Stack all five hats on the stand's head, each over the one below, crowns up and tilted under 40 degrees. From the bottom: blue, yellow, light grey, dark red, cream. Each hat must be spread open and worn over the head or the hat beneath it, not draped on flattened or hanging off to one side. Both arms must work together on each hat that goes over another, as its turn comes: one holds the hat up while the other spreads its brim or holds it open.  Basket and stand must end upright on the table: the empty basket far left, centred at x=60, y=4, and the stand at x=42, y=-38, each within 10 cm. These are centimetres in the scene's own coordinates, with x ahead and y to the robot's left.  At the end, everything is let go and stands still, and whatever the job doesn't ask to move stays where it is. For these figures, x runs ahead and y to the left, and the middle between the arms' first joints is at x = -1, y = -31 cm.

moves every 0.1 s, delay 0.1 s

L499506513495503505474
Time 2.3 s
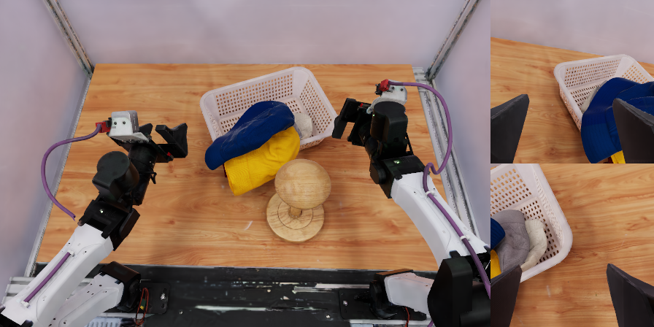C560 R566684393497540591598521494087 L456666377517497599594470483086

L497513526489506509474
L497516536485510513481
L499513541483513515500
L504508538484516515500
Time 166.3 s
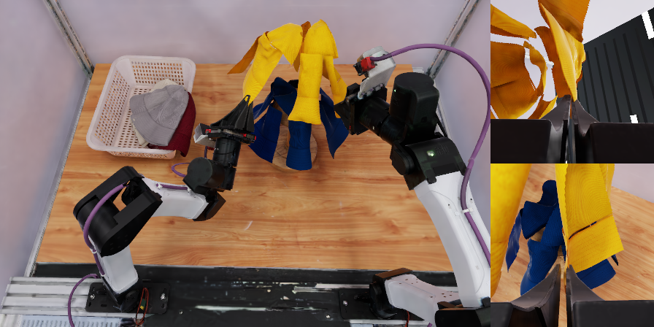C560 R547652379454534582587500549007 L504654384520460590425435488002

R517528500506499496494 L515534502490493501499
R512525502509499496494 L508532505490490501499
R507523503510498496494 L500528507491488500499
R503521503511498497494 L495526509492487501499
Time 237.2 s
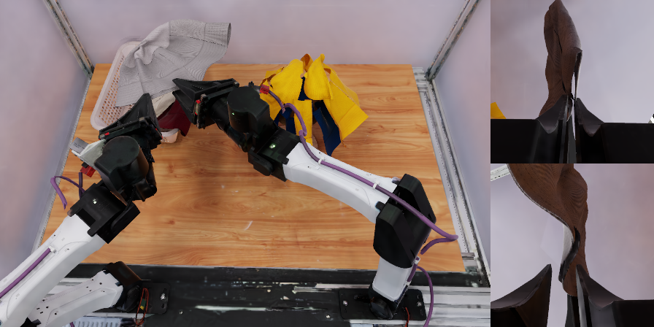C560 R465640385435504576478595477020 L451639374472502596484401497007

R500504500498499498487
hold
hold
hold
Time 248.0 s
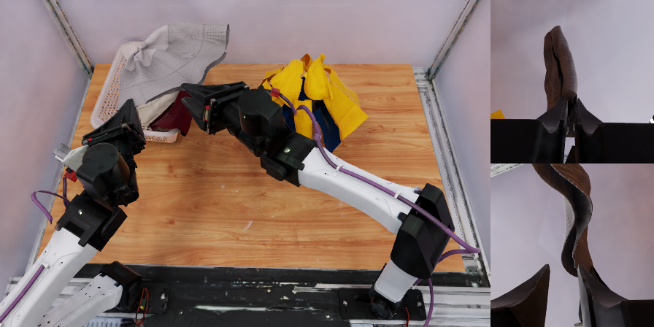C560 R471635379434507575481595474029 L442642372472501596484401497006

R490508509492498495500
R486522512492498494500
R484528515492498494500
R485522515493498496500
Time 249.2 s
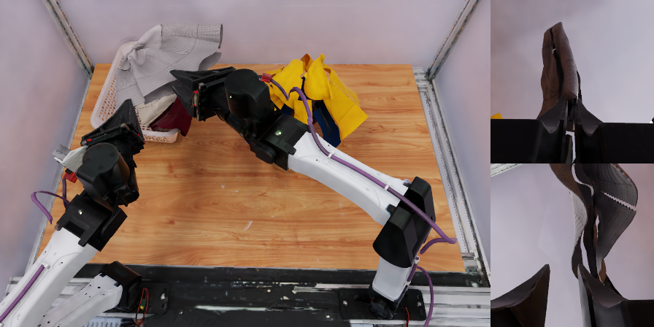C560 R466634383434512574485595471029 L442642372470501595484401496006

R494512509496498499500 L503500500
R494512509496498499500 L503501500
R494512508496499499500 L503501501
R495512507496499499500 L502501500
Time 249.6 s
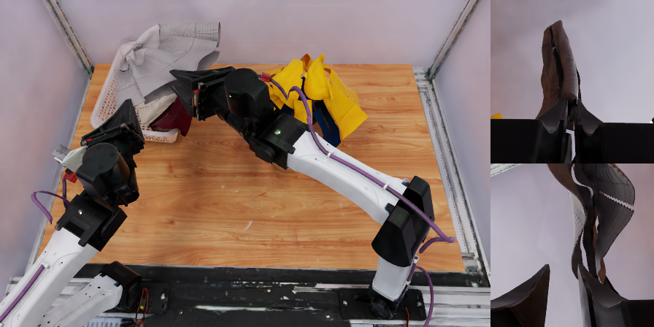C560 R465635385434512574485594471029 L442642372470501595484401496006

R497510504496499498500 L503501501
R499506501 L503500500
L503501500
hold
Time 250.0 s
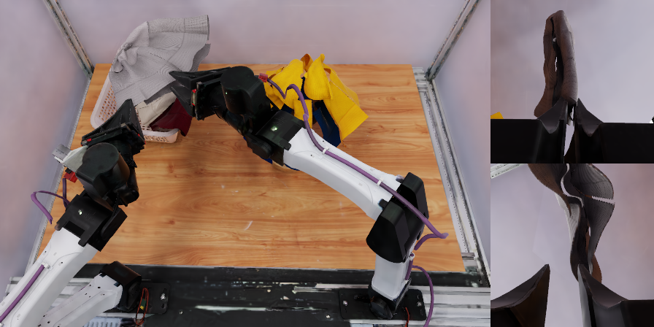C560 R464638386433516573486593467029 L442642372470501596484401496006

R500499498
R500498498
R499498498
R500498499
R500498499
R500497499
R500498499
R500498499
R500499498
R501501496
R501504496
R501506496
R499506500
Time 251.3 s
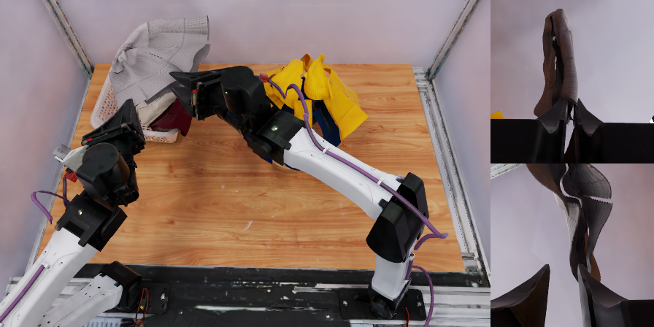C560 R464638386433517573487593466029 L442642372471501596484401497006

R497505504
R495502506
R493502508
R492502509
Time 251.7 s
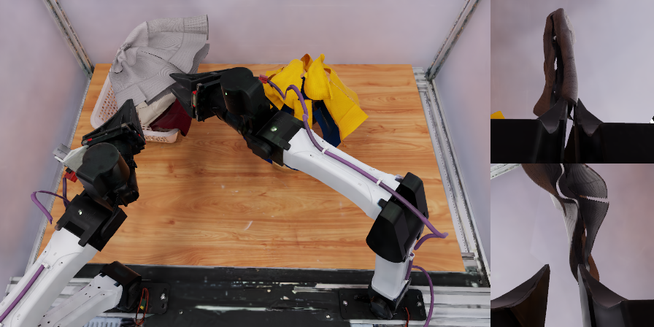C560 R464639386433517573487593466029 L442642372471502596484401497006

R491503509
R492503510
R493500509 L496500500
R495498508 L496500500
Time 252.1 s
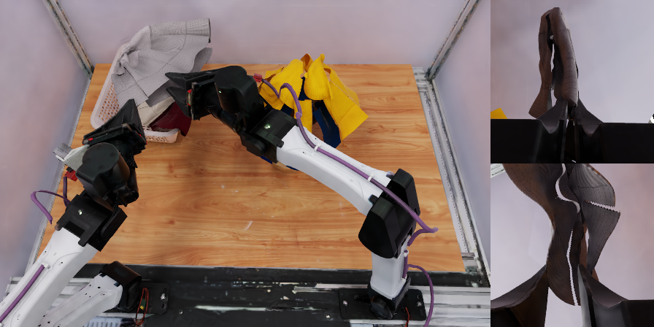C560 R461640388433517572488593466029 L443642372473502596484401497006

R498499505 L496500500
R499499504 L497500500
R500500504 L497500500
R500500504 L497500500
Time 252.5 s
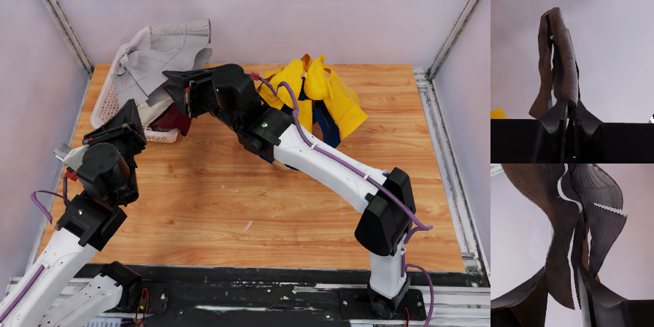C560 R460640389432517572487593466029 L443642372473502596484401497006

R501500504 L498500500
R501500503
R501500503
R501499502
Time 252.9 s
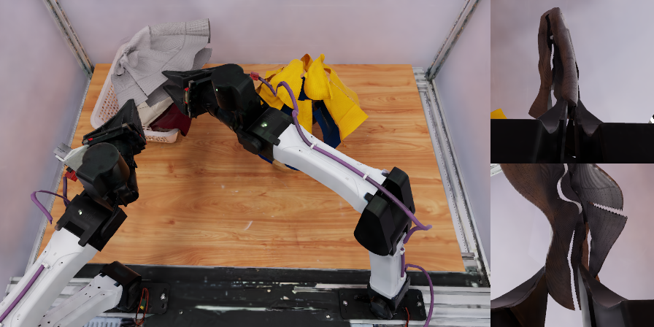C560 R460640389432517572487593466029 L443642372472502596484401497006

R501499502
R501498502
R501498502
R501498502
R501498501
R501498501
R501498501
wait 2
R501498501501501501476
R501497502501501500476
R501497502501501500483
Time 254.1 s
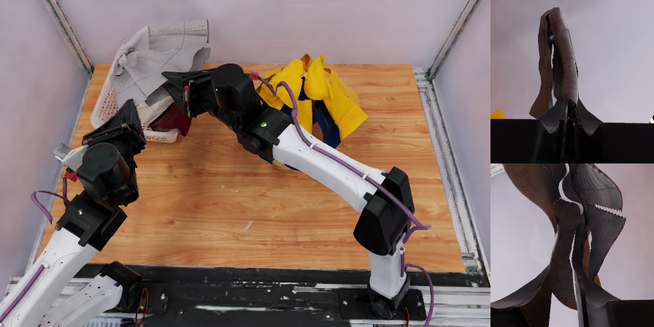C560 R460640389432516572487593467015 L443642372472502596484401497006

R501497502
R501498502
hold
hold
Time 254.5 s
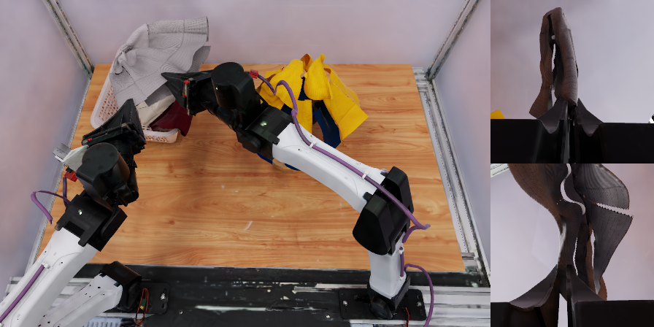C560 R460639390432515572486594468008 L442641372472501596483401496006

hold
R501501501
hold
R501501501
R501502500
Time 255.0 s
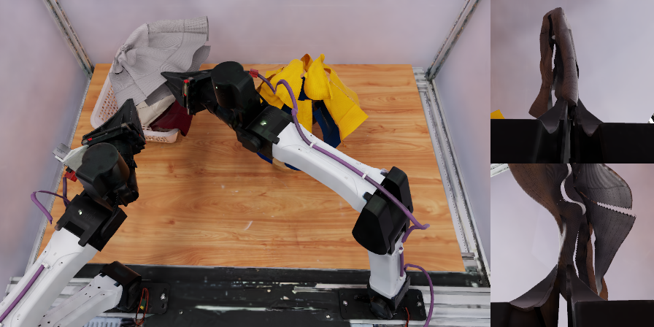C560 R460638390433515572486594468008 L442641372472501596483401496006

R501502500
R501502500
R501502500
R501502500
R501502500
R501502501
R501502500
R501502500 L500501500500500500528
R501502500 L500501500500500500528
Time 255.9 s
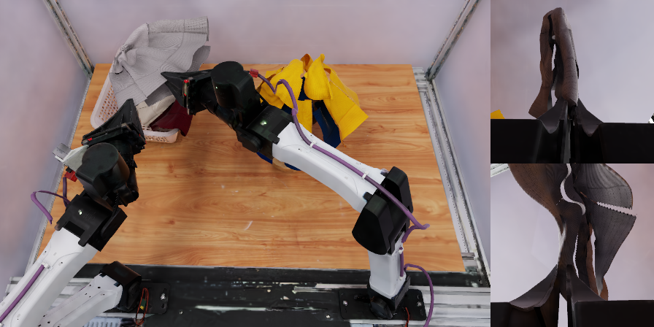C560 R460638390433515572486594468008 L442641372472501596483401496009

L500501500500500500521
R499500498
R497499496
R497499496
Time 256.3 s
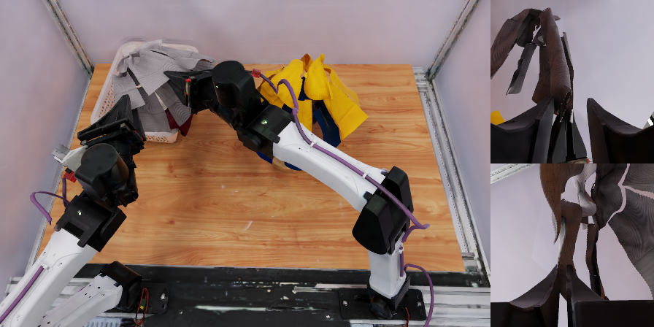C560 R461639391435516574487594468008 L442641372471501596483402496034

R497499496
R497499496 L502503496
R497499496 L504504491
R498500497 L505507485
R498499497 L508511482
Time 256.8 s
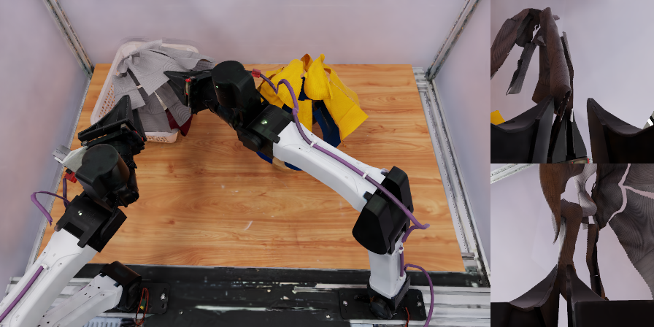C560 R461639391434516574487594468008 L443641371472500596483402495034

R499499498 L506514479
L505515480497498502500
L503518484496496503500
R500498500 L502520488495496504500
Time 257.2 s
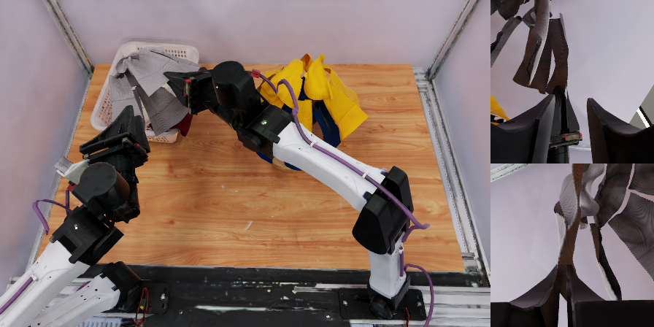C560 R461640391434517573487594467008 L446640363475498597479402493034

R500497500 L500520490495496504500
R500497500 L499518491496496504500
R500497500 L499517491496497504500
R500497500 L500517492496497505500
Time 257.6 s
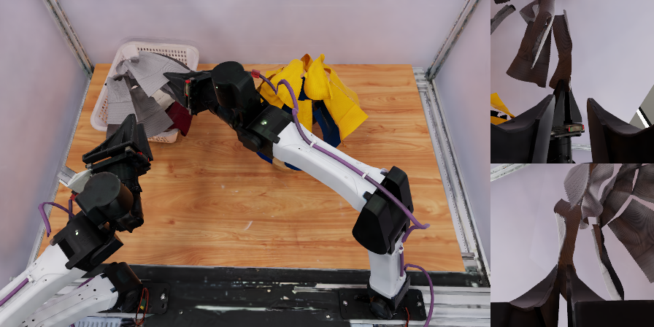C560 R460640391434517573487594467008 L447642360473499596479402493034

R501497500 L501516492496497505500
R500497500 L501516494496498505500
R501497500 L501515496496498505500
R500498500 L499514499496498505500
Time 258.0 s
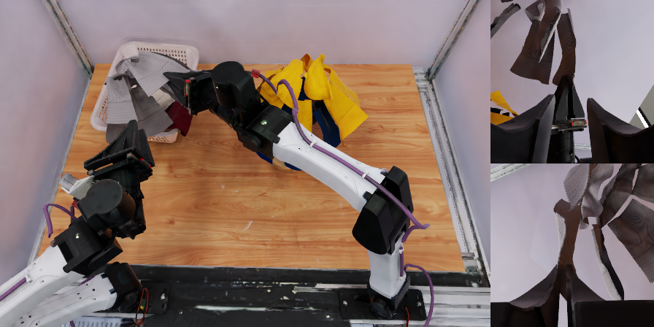C560 R460639391434516573487594467008 L448643358473499596478403493034

L500513500496498506500
L501513500496499506500
L501513501496499506500
L502512501497500505500
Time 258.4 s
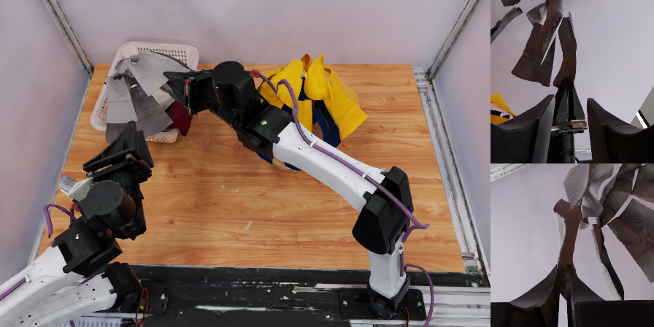C560 R460639391434516573487594468008 L447644358471500596479402494034

L502510501497500504500
L501506500498500503500
hold
hold
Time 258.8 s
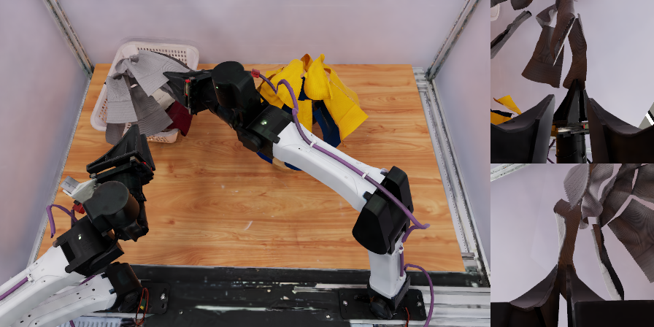C560 R460639391434516573487594468008 L447646358471501596483402496034

hold
hold
L500498500
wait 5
R502493499501500501500 L498500498500502507500
R503487499502500502500 L496501495498504515500
R505481498503500503500 L494503493497506522500
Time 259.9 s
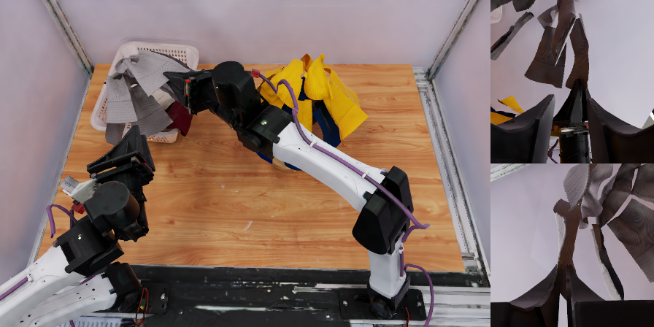C560 R460639391434516573487594468008 L447647357471501596488401497034

R506476497505500504500 L494505492497507526500
R508471496506501505500 L496510493496508530500
R511468494508501506500 L497512494495508532500
R515468492509501506500 L498511494495509532500
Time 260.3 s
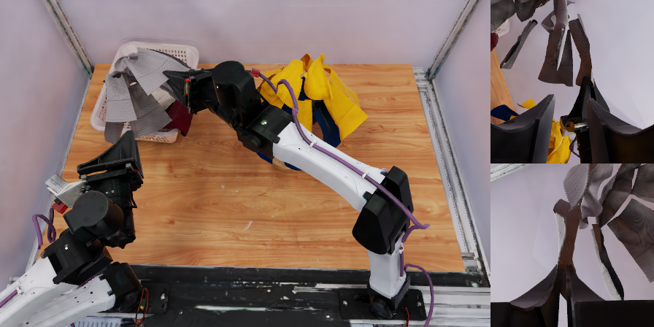C560 R460638391434514573485594469008 L444647354476497597510401499034

R519470491510501506500 L498512494494509532500
R521475491510501506500 L499512494494510533500
R521480493510501506500 L500511494494510533500
R522483495510502506500 L502505497494510532500
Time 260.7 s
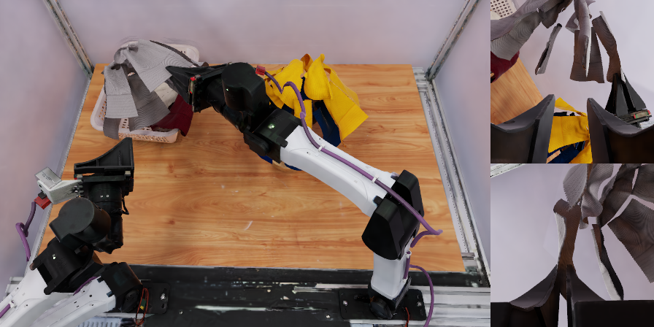C560 R464632387433505574480595476007 L441650352482496598539408503034

R523484496510502506500 L503498498495511531500
R523482496510503506500 L503489501496511530500
R524479495510503507500 L505483504496511529500
R524478494511502507500 L509483507496512529500
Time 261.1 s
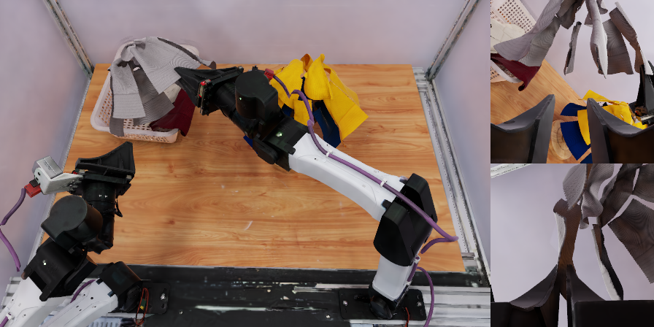C560 R469631386434497575476596482007 L439650352488498599563423506034

R524479494511502507500 L511484508495513530500
R524481495511503506500 L510485507496513529500
R523482494510502506500 L508482506497512529500
R522483493510502506500 L508480506498512528500
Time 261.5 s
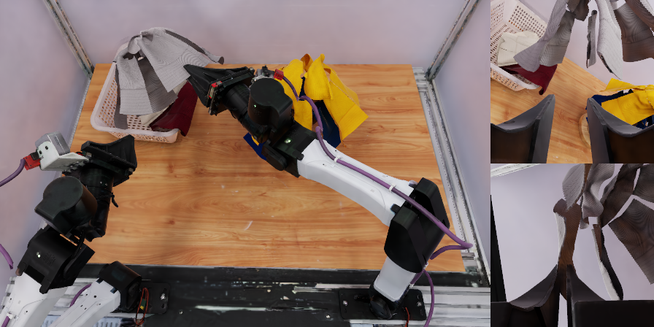C560 R474628385436488576471595490007 L440648355496503600583444505034

R523484493510502506500 L507479506498512528500
R523484493510502506500 L505479506498511528500
R523484493510501506500 L504479506498511528500
R522484493511501506500 L504479506498510528500
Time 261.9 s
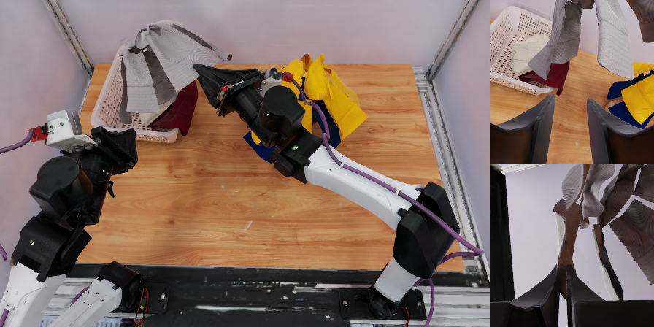C560 R479626383438480576466594497007 L441644358503509600595469499034

R522485493511501506500 L503479506499510528500
R522485492510501506500 L504480507499510528500
R522486491510501505500 L503481507499509528500
R517488493508501504500 L502483504500507520500
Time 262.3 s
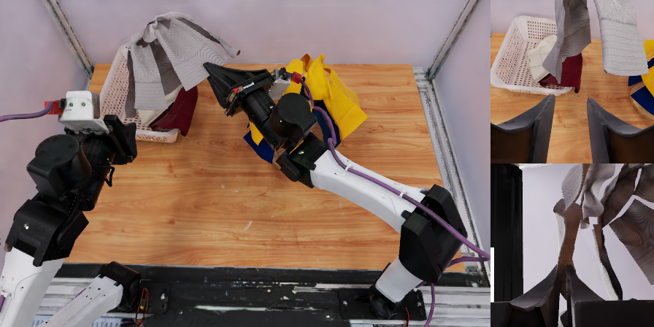C560 R484624382440472575461592504007 L442641360508514599600493493034

R516488493508501504500 L503485503501506518500
R514490494507501503500 L504486502501506516500
R514493494506501502500 L506483503501506515500
R512495496505501501500 L504483503502504510500
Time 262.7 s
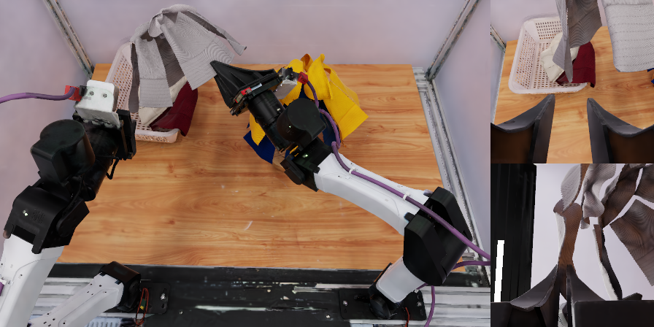C560 R488621380442464573457590510007 L443639362511521597598515485034

R512494496505501502500 L503485503502503510500
R512494496505501502500 L502486502502503510500
R513496496505501502500 L503483503503503512500
R512497496505501501500 L502482504503503510500
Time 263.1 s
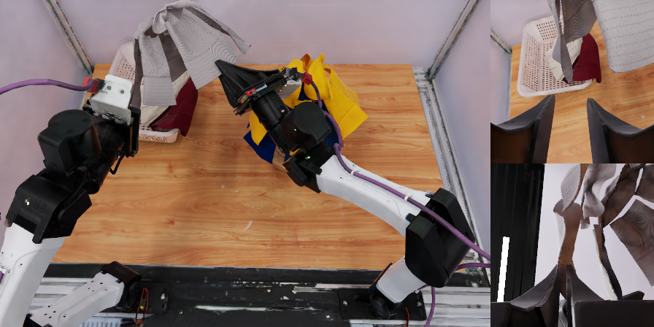C560 R490620380443461572455589513007 L444639363513524596595525481034

R510496496504500501500 L500484503504501507500
R508497497503500500500 L498486501504500503500
R505498497 L497485499505499500500
R505500498 L497484498505499498500
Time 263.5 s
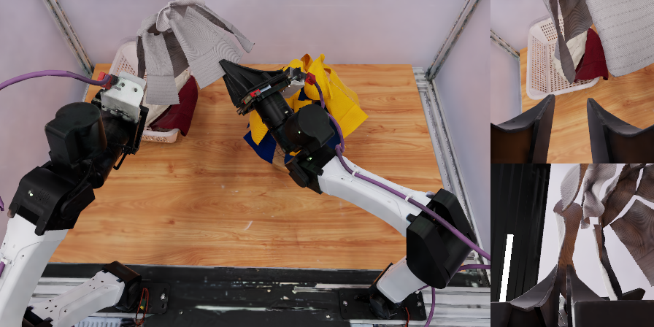C560 R491619379444458572454587516007 L445639364513527595591534478034

R504501499 L498484499505499497500
R504502500 L499485499505499497500
R503501500 L500489500503500497500
R502500500 L500493500503500498500
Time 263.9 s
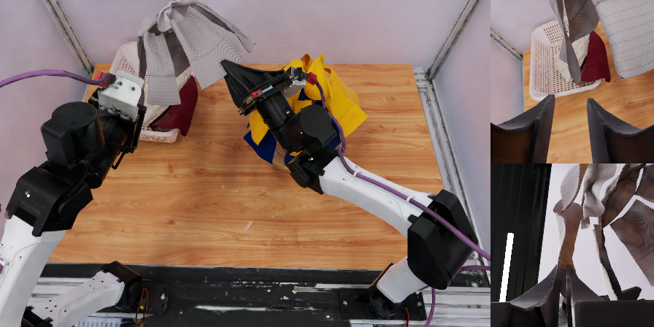C560 R492619379444457571454587517007 L445636364512525596591535479034

L500494501502500498500
L501497501
R499502500 L501499502
R500502501
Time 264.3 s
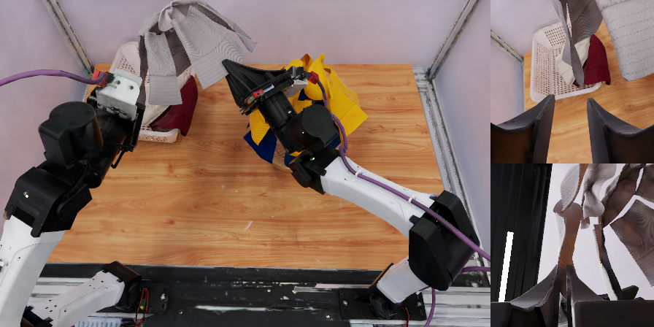C560 R493618379444457571454587517007 L445635364513523596592534480034

R500502501
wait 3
L504503506
L507505512
L508507517
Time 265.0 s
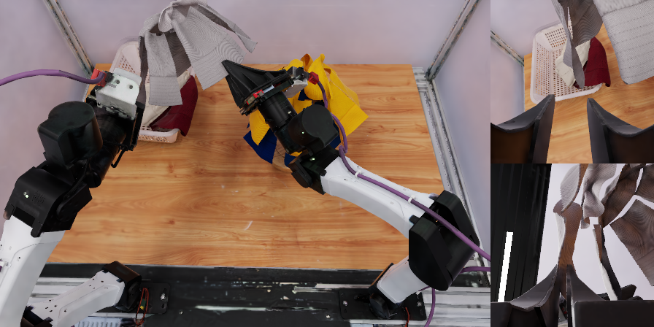C560 R493619379444457571455587517007 L445634364513522597592534480034

L508510520
L507512522
L505513522
L504514521
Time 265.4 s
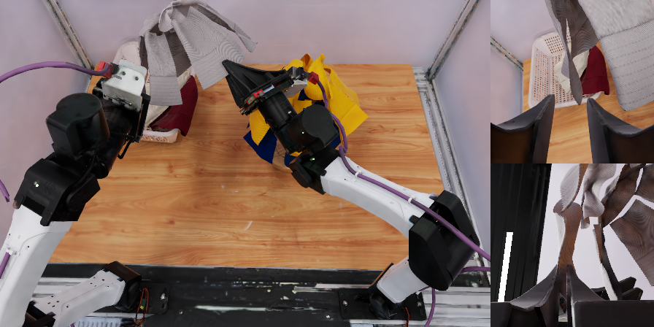C560 R493619379444457571455587517007 L447634370512520597592533481034

L504514518
L504515516
R498500499 L503514511498501501500
R497500498 L503514511498502502500
